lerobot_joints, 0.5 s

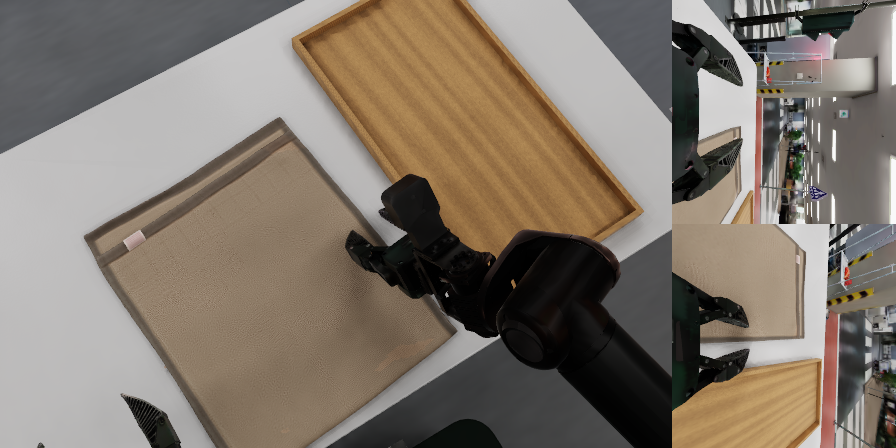R joints 0 -18 9 -114 -33 59 -19, 493 -202 31, 70 8 -71, 11 -99 0, 43. L joints 31 3 -4 -119 -1 -6 7, 436 206 168, 100 3 -4, 3 -100 1, 94. Camera 218 11 995, 29 -17 -94, -50 -86 0
{"right_j1.pos": -0.2, "right_j2.pos": -18.3, "right_j3.pos": 9.0, "right_j4.pos": -114.2, "right_j5.pos": -32.6, "right_j6.pos": 58.6, "right_j7.pos": -19.3, "right_grip.pos": 46, "left_j1.pos": 31.3, "left_j2.pos": 2.7, "left_j3.pos": -4.5, "left_j4.pos": -118.7, "left_j5.pos": -0.5, "left_j6.pos": -5.8, "left_j7.pos": 6.6, "left_grip.pos": 100}

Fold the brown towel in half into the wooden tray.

{"right_j1.pos": -0.2, "right_j2.pos": -20.2, "right_j3.pos": 11.3, "right_j4.pos": -111.2, "right_j5.pos": -34.4, "right_j6.pos": 54.5, "right_j7.pos": -20.3, "right_grip.pos": 45, "left_j1.pos": 31.3, "left_j2.pos": 2.7, "left_j3.pos": -4.5, "left_j4.pos": -118.7, "left_j5.pos": -0.5, "left_j6.pos": -5.8, "left_j7.pos": 6.6, "left_grip.pos": 100}
